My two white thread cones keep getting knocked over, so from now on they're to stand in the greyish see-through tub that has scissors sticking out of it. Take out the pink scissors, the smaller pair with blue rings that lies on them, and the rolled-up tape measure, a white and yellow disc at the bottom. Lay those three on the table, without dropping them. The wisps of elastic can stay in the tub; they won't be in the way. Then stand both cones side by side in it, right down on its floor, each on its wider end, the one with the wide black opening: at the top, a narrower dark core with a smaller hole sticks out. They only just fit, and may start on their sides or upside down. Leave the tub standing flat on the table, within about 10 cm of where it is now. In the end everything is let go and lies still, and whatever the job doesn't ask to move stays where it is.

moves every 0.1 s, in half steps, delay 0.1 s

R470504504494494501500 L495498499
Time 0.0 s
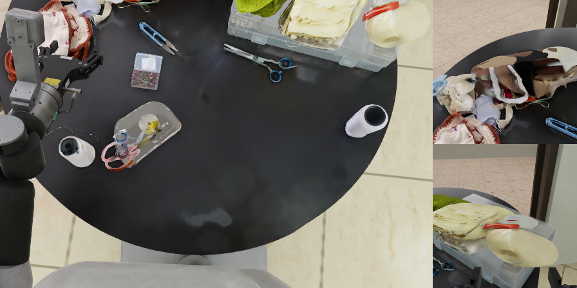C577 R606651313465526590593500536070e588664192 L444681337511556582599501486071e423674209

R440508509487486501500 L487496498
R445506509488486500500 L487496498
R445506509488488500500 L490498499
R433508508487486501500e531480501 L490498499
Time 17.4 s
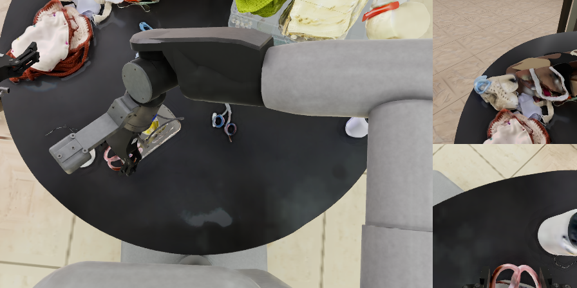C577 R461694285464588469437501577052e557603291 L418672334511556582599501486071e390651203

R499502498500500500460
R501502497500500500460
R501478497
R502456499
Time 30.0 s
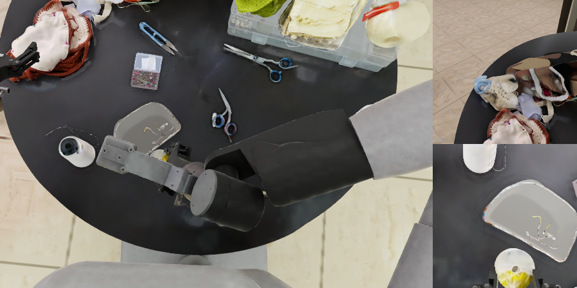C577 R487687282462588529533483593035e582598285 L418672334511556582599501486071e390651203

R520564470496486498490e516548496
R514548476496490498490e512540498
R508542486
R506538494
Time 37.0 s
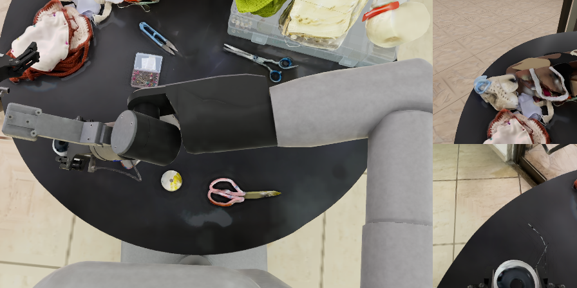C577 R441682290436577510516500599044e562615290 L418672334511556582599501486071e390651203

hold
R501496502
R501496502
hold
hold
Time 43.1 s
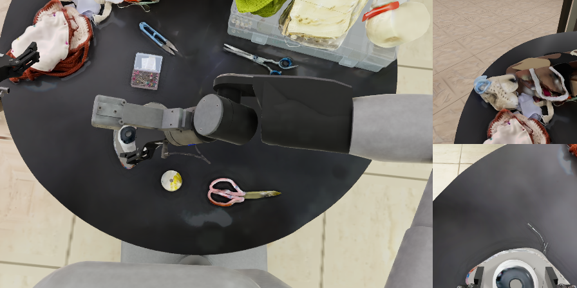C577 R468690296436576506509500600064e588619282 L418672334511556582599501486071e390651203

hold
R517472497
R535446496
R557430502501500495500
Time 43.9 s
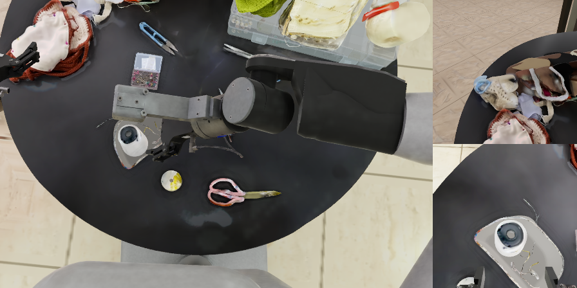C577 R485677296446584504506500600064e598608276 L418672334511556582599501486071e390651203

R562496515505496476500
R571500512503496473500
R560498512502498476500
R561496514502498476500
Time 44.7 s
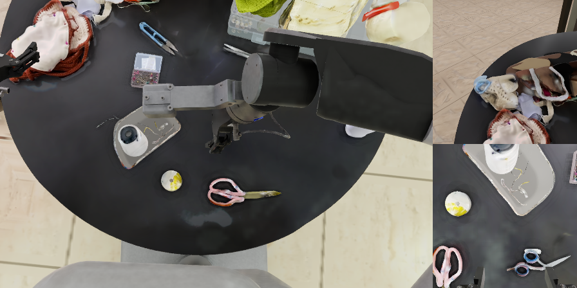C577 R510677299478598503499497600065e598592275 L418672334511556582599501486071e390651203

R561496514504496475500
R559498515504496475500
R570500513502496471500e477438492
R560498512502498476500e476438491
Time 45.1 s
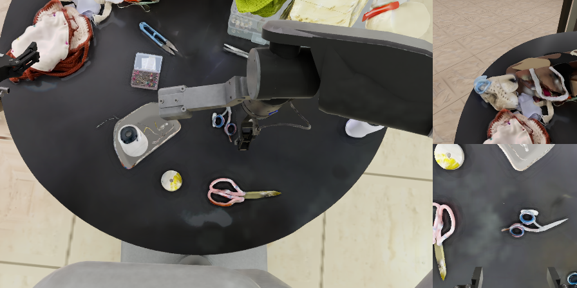C577 R523678301497600504495496600068e595583274 L418672334511556582599501486071e390651203

R564494514504496475500
R571496515502494471500
R561496514502496476500
R561496514502498476500
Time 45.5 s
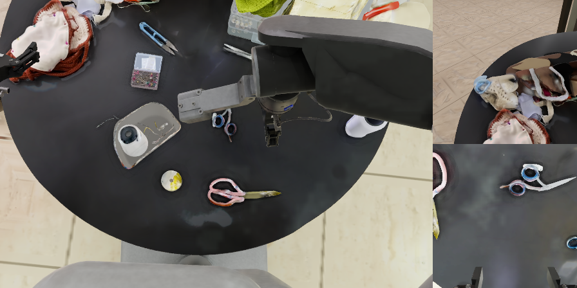C577 R536677304515599506491496600068e590573272 L418672334511556582599501486071e390651203

R569498511502496471500
R560498512502496476500
R562498511501496474500
R569498511502496471500
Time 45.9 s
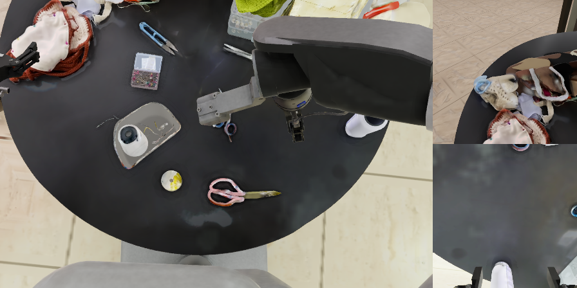C577 R548677306532594507488497599068e585568272 L418672334511556582599501486071e390651203

R559498510502496476500
R559498510502496476500
R561498509501496474500
R555498508500498477500e491504508
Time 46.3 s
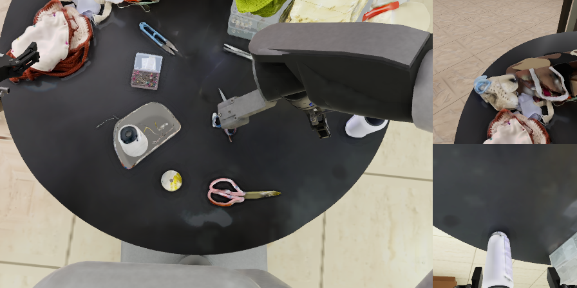C577 R561677308548587509484498599068e581565272 L418672334511556582599501486071e390651203

R538498506501498486500e504512507
R526504501499500491500
R528502500500500488500
R526502501500498488500
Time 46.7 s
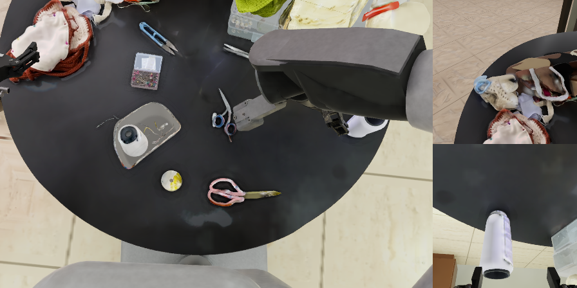C577 R568676309556582511483499599068e579565273 L418672334511556582599501486071e390651203

R522500501499498491500
R516500500500500493500e507510505
R513500502501500495500e509512504
R511504498498500497500
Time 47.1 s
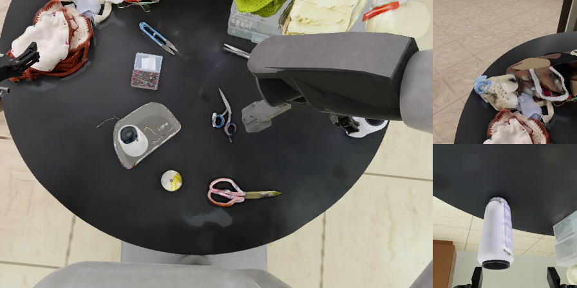C577 R571676310561579512482499598068e578566274 L418672334511556582599501486071e390651203

R512502500
R513500502500500496500
R510500501
R504500500
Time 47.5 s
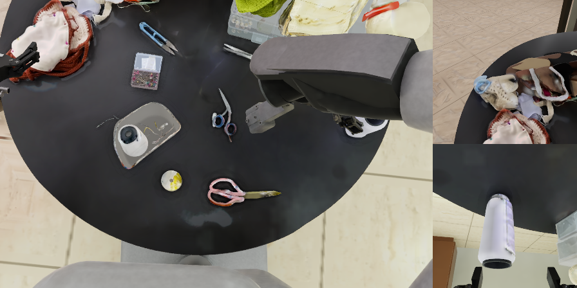C577 R573676310562577512481500598068e579567274 L418672334511556582599501486071e390651203

hold
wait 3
R518518483501488497500
R533536469501478497500
R540556465496484500500
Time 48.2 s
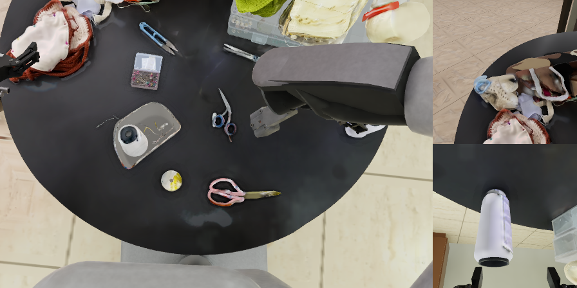C577 R577678309563575519473498596068e584570274 L418672334511556582599501486071e390651203

R545562481495494503500
R541554491497498502500
R534546494
R530540499
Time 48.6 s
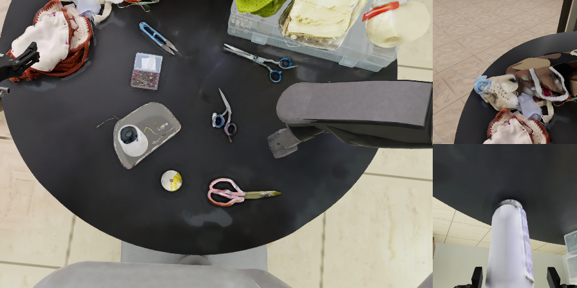C577 R584688307562576521469499595068e595580273 L418672334511556582599501486071e390651203

R518526499
R507512496498502501460
R500502500500500500460
R499500503500500500460
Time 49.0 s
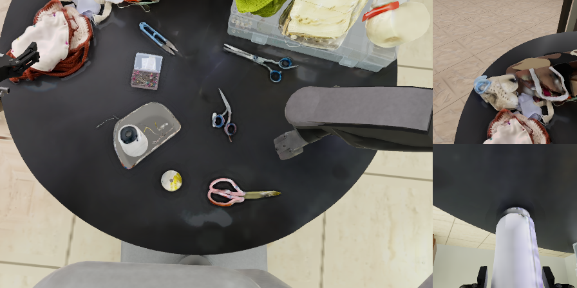C577 R587692307562576520470500595052e597584273 L418672334511556582599501486071e390651203

R499500503500500500460
R498500501500500500460
R498500501500500500460
R498484501
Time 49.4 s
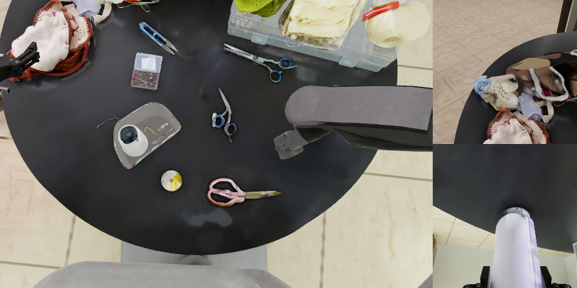C577 R587692307562576520470500595052e597583272 L418672334511556582599501486071e390651203

R498468501
R498454501
R499448503
R499466503
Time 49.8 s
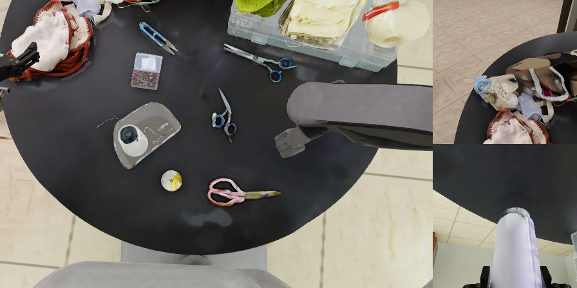C577 R586684307562576519470501595052e598580270 L418672334511556582599501486071e390651203

R500486504
hold
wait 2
R496504500497500511490
R489508502494500522490
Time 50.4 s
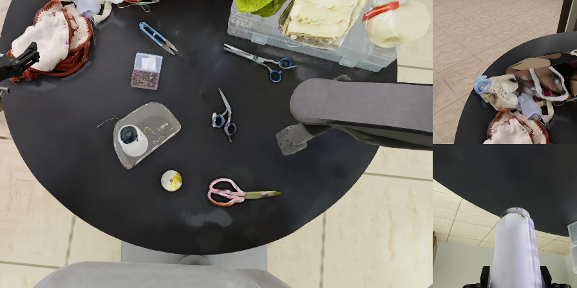C577 R586683307560578519469501595052e601579267 L418672334511556582599501486071e390651203

R484510504495504531490
R483510507495504535490
R483510510493504536490
R483508510491506537490
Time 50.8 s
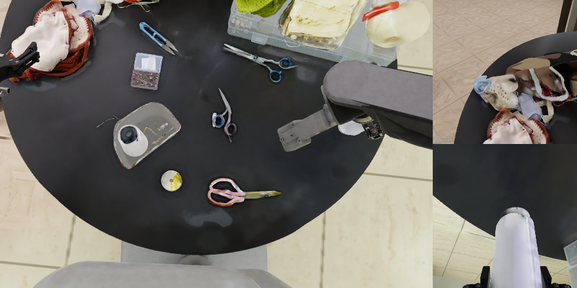C577 R582686307540591513470500595052e610584258 L418672334511556582599501486071e390651203

R483508510493506536490e547554450
R484510509493506536490e544558452
R483516503491506537490
R485514506491506537490
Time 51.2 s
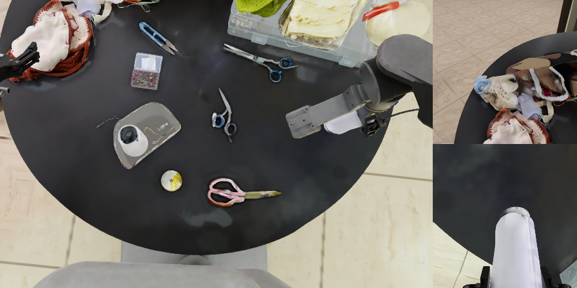C577 R578688308515599506472498596052e618592250 L418672334511556582599501486071e390651203

R484512509491504537490
R486512508492506534490
R486512508492506534490
R486512508490504535490e507528489
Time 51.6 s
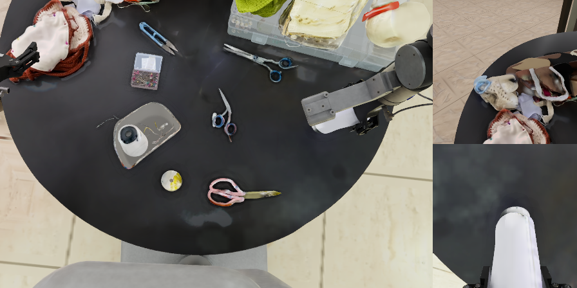C577 R573690309489599499475498597052e620597246 L418672334511556582599501486071e390651203

R488514507490504535490e506526494
R486516503490506535490
R487516505490506535490
R486514508490504535490
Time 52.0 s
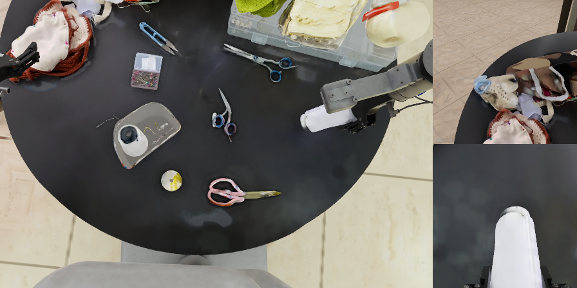C577 R569692310463593493477498597052e621601246 L418672334511556582599501486071e390651203

R488516507491504533490
R486516508491504533490
R485516506489504534490
R487516505489504534490
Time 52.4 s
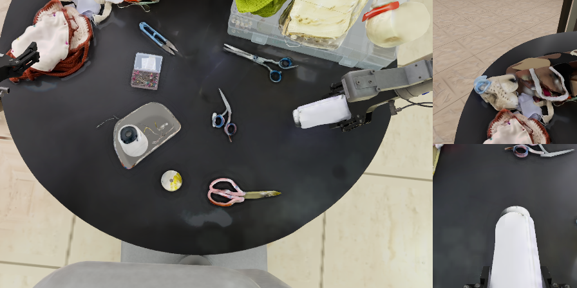C577 R565694312440579489480498598052e619604250 L418672334511556582599501486071e390651203

R490526503491502528490
R492534502493502520490
R493530500494502513490
R497524499496500505490
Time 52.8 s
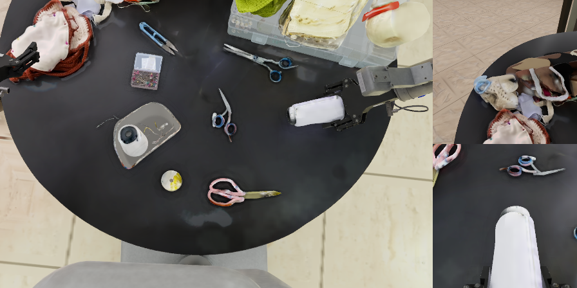C577 R563698312428568486481500598052e617608255 L418672334511556582599501486071e390651203

R498520501
R498516501
R498514501
R499514503
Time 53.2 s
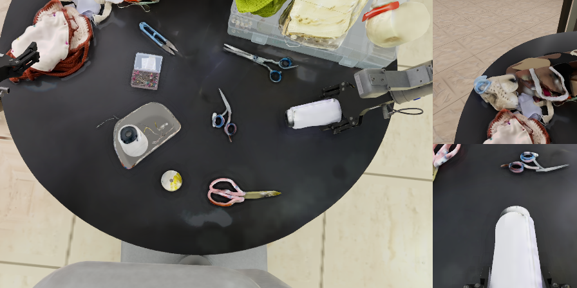C577 R563701312428568486481500598052e615610257 L418672334511556582599501486071e390651203

R499512503
R498512501
R498510501
R498506501500500500520
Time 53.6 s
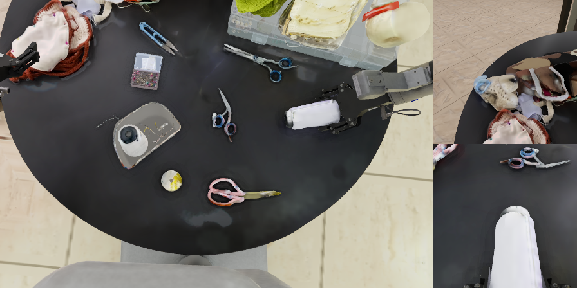C577 R563703312428568486481500598052e615611258 L418672334511556582599501486071e390651203

R498502501501500502520
R498500501501502502517
R499502503500502500505
hold
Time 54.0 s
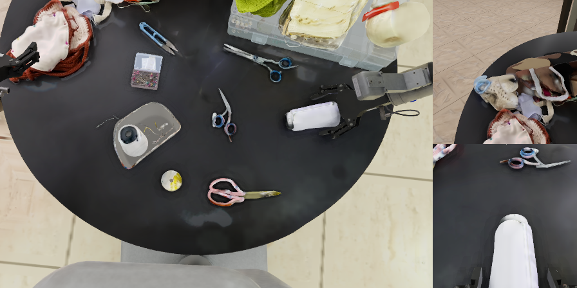C577 R563703312427567486481500598069e615611258 L418672334511556582599501486071e390651203

hold
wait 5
R497498499503500489500
R496496498503500477500
R490486499506500471500
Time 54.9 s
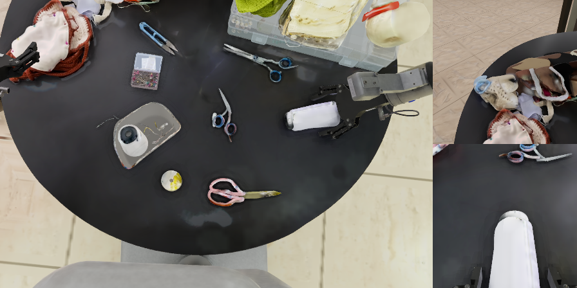C577 R563704312434574487482501598069e616609257 L418672334511556582599501486071e390651203

R488486500508500466500
R486484499510498465500
R485486497510498465500
R485488497510498465500
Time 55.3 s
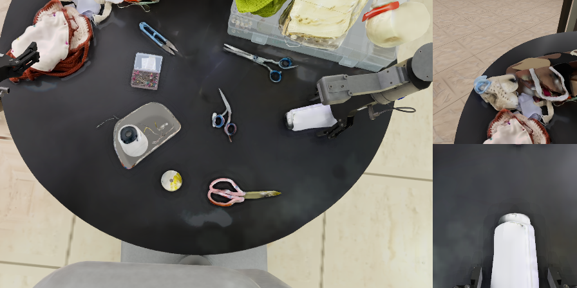C577 R562703312456589491483501598070e617603254 L418672334511556582599501486071e390651203

R485492497507498464500
R483494498507498464500e489494518
R482496497509496463500e486498524
R479500491507496464500
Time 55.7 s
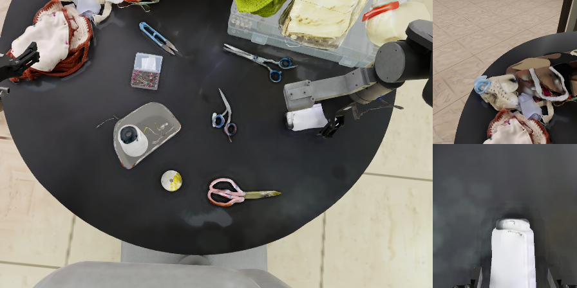C577 R561703312482598497484500599070e615600258 L418672334511556582599501486071e390651203

R480502493507496464500
R482502497507496464500
R484506496506496462500
R484508496508496461500
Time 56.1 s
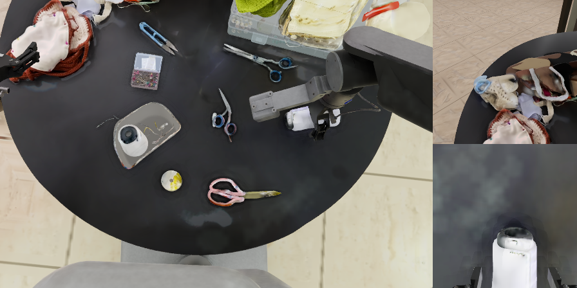C577 R559704311510600501484500599070e607598267 L418672334511556582599501486071e390651203

R483510494506496462500
R484512493505496465500e428508560
R486512496505498465500e423512555
R488508495502498480460
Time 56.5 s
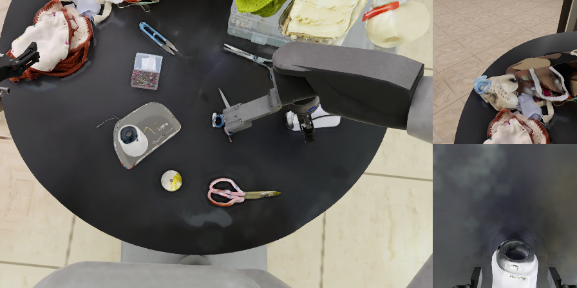C577 R557705311535593506484500599070e595598278 L418672334511556582599501486071e390651203

R492504498500496496460
R502502499500500500460
R502500499500500500460
R502500499500500500460
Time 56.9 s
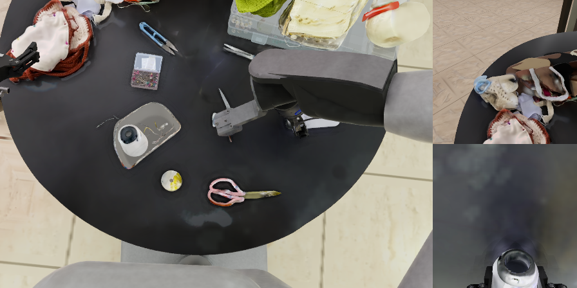C577 R556706311537593507482500598044e591598281 L418672334511556582599501486071e390651203

R502500499500500500460
R502486499
R500470500
R499454503
